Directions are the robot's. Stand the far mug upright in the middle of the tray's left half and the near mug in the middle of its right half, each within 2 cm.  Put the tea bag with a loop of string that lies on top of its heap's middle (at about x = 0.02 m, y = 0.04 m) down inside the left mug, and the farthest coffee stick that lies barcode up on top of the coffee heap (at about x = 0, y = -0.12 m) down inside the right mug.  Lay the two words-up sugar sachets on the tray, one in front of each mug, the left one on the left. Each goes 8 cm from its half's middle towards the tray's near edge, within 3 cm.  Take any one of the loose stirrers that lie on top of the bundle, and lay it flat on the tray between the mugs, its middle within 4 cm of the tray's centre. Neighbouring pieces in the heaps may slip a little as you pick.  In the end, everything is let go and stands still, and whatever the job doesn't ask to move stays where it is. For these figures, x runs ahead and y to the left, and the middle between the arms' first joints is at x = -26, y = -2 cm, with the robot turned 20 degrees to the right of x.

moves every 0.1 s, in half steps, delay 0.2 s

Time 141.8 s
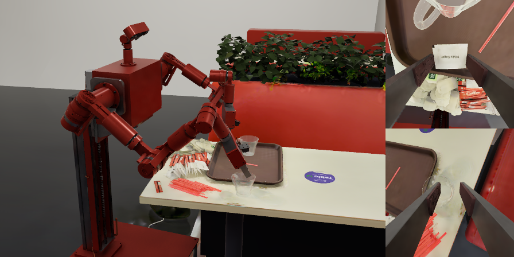C519 R549672619546585526518520404033e470654617 L541686727500600499501499400056e540638786

hold
hold
hold
L502522499e497512503
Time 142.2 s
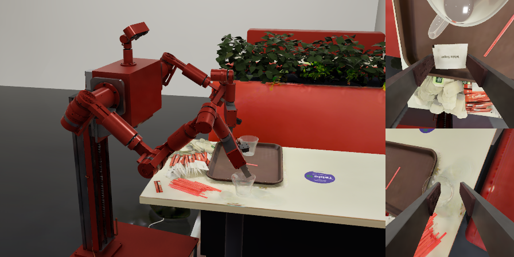C519 R549672619546585526518520404033e470654617 L541686727501600499500499400056e540638789

L501566502e492538513
L499574504e491544516
L499540504e495524508
L500510500
hold
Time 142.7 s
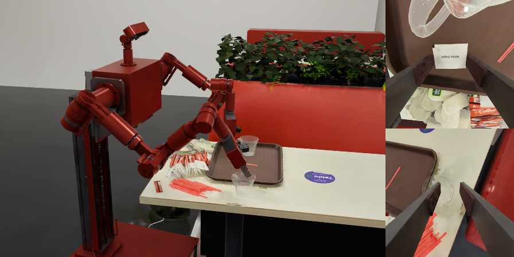C519 R549672619546585526518520404033e470654617 L541697728500600500500500400056e539643790

hold
hold
L500498500500500500514
L500498500500500500508
L500488500e488522483
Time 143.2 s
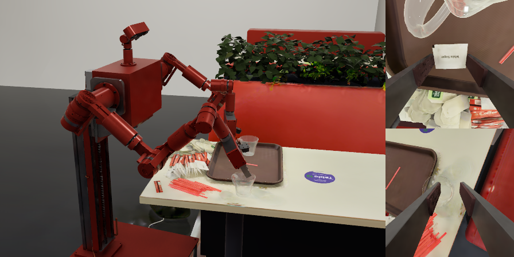C519 R549672619546585526518520404033e470654617 L541697728501600500500500400063e539644790

L500476500e483524476
L496474499
L498472501
L500472500e491504480
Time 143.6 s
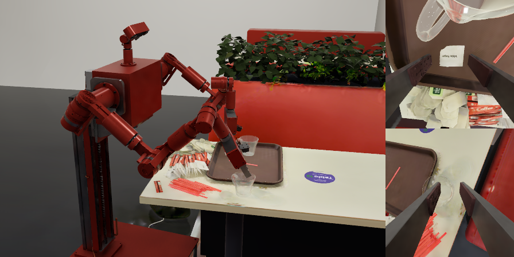C519 R549672619546585526518520404033e470654617 L542693728501600499501499400065e537646787

L500484500e489510483
L497496499
hold
hold
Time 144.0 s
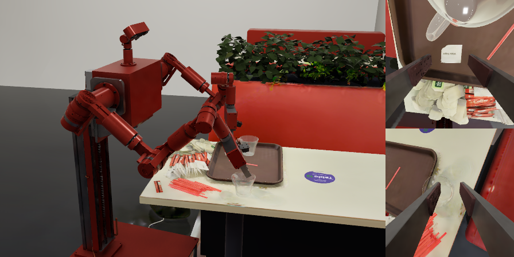C519 R549672619546585526518520404033e470654617 L542689728501600499501499400065e536646785

L486494497499502503500e501496497
L452480490496510508500e501490491
L412462487496518512500e502482487
L382448496497524514500e504474482
L368444516498530513500e503470480
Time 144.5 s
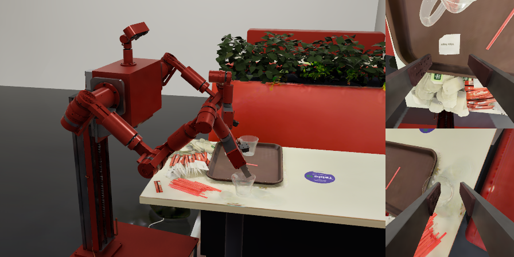C519 R549672619546585526518520404033e470654617 L532685726495600497494497400065e537644784

L373448537504534511500e501470480
L393458551507532508500e501472480
L420470550508526505500e502478487
L453484536505516502500e501486491
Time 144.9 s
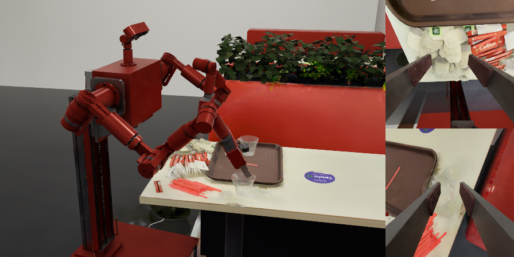C519 R549672619546585526518520404033e470654617 L505675732486599501473497404065e537639780

L484494514502506499500e501494497
L497498503
hold
hold
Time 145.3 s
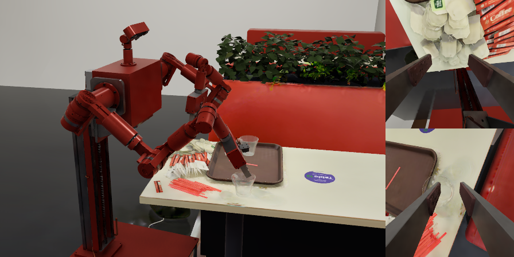C519 R549672619546585526518520404033e470654617 L499673737486599504466499406065e537637779

hold
L504520499e498516507
L506564498501496502500e493552522
L503598501e486578533
L498582505e485566529
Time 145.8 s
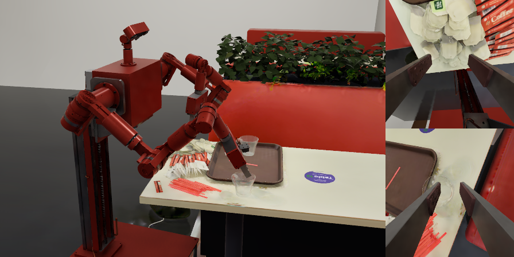C519 R549672619546585526518520404033e470654617 L500681737486599505467500406065e536642781

L498538505e492530513
L499508503
L500500500
hold
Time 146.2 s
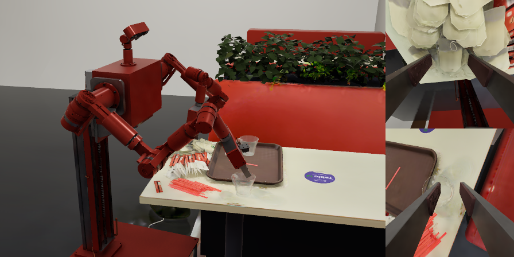C519 R549672619546585526518520404033e470654617 L500688737485599505466499406064e535649784

hold
L500500500499498498468
L500500500499498498468
L501502502500500500483
L500500500500500500494
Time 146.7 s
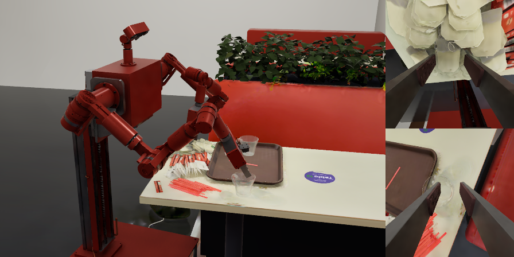C519 R549672619546585526518520404033e470654617 L500688737486599504468499405039e535649784

L500500500500500500494
L500500500500500500494
L496488501500500500504
L492478503
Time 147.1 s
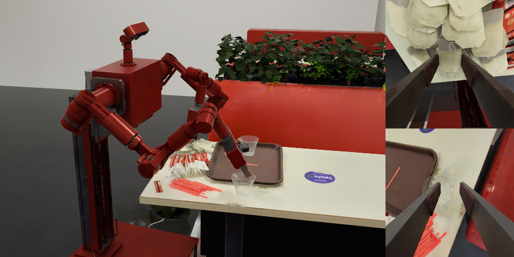C519 R549672619546585526518520404033e470654617 L500688737486599504468499405038e535649783

L492474503e485510476
L492472501e482512473
L487474500
L490474502
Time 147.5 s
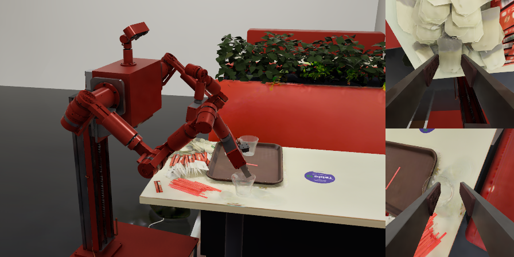C519 R549672619546585526518520404033e470654617 L498684738486599505468500405038e534648780

L492472503
L496482501
L498494501
hold
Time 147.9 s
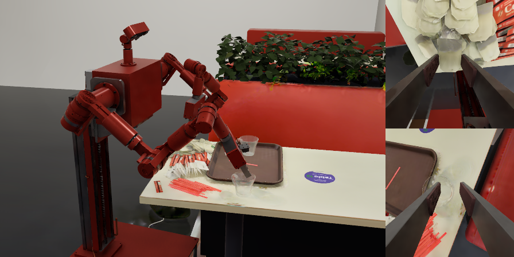C519 R549672619546585526518520404033e470654617 L496679739485599505467500405038e533647778

hold
Le494508494
Le494510494
Le494508496
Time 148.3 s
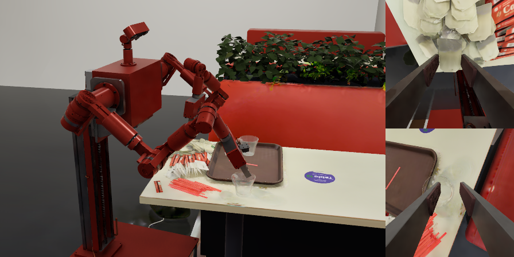C519 R549672619546585526518520404033e470654617 L497679739485599505467500405038e534645778

L506502494e501500502
L520504484494500496500e501500504
L540504470490498489500e505498507
L562504460486496484500e506496511
L581502454482496479500e507498514
L600498453482496473500e508496516
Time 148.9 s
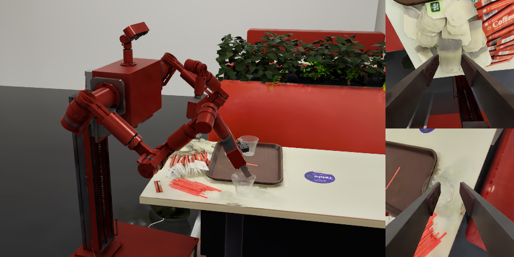C519 R549672619546585526518520404033e470654617 L504680733492600498468495405038e535645780

L614492457485498469500e508496516
L625486463485498465500e508496516
L630480472486498462500e509496520
L628472483491498463500e509496518
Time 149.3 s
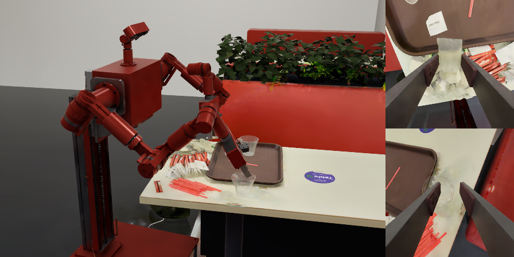C519 R549672619546585526518520404033e470654617 L528678724515598485467491406038e536644783

L621466492495498463500e507494514
L608466499498498465500e507496514
L589468506498498471500e505496513
L564474507501498478500e504498511
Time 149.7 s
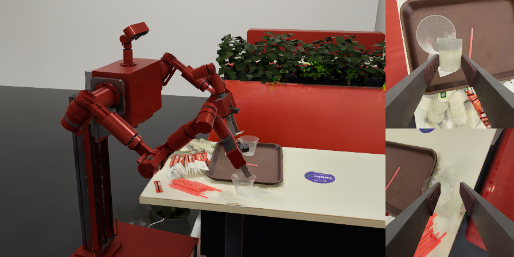C519 R549672619546585526518520404033e470654617 L553671722541589481466496406038e538643786

L538484505502498487500e502498506
L513492502e501500502
hold
hold
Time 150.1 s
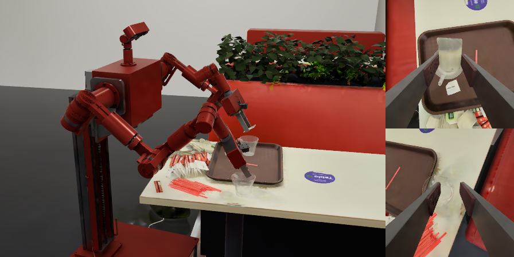C519 R549672619546585526518520404033e470654617 L562668723550585482467500406038e538643788

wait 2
L504532501e497520514
L508590504e488556536
L505604507e485562542
L499556504e491532522
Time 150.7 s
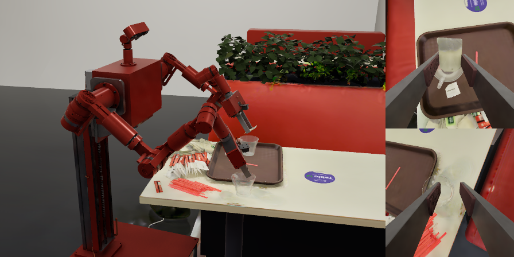C519 R549672619546585526518520404033e470654617 L563675722551584481467499406038e538646789

L501512502
hold
hold
hold
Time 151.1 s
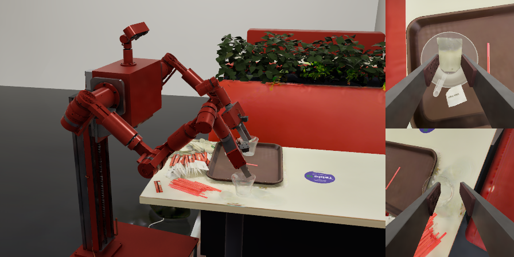C519 R549672619546585526518520404033e470654617 L563683723550585482467500406038e536652793

L500500500500500500514
L500498500500502500508
L500486500e485522482
L500476500e479524471
L497474499
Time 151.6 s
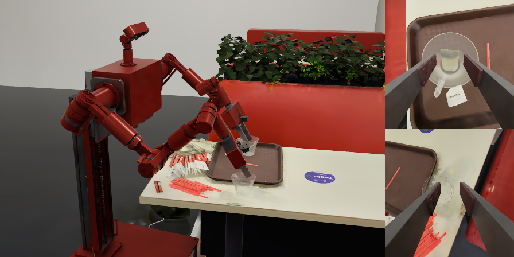C519 R549672619546585526518520404033e470654617 L564681723551584481466500406047e536652792

L497472499
L500472500e489502474
L499472498e485506471
L497474499
